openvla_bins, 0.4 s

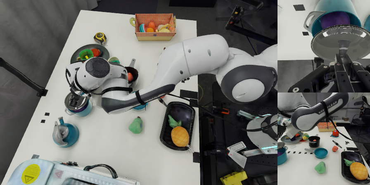R -307 22 735, -54 28 79, -16 89 -43, 11. Camera 832, 0 -44 -90

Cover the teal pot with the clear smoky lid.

120 134 142 135 128 127 1
